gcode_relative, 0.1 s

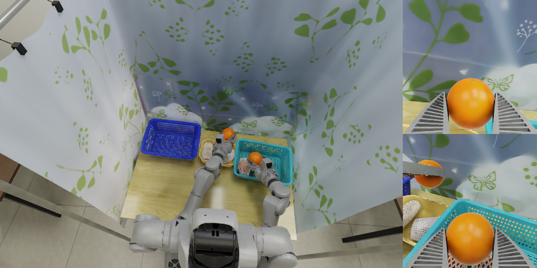R 483 -258 166, 81 19 -56, 26 -96 5, 82. L 624 -97 193, 87 -28 -40, -17 -94 28, 82. Camera -88 44 1333, 52 2 -85, 6 -100 2

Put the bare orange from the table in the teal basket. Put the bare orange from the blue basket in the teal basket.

T1 G91 G1 X3.4 Y-9.4 Z-3.1 A0.2 B0.7 C-0.9 S71.0
T2 G91 G1 X-4.1 Y-12.7 Z-2.8 A-0.2 B1.0 C-0.9 S71.7
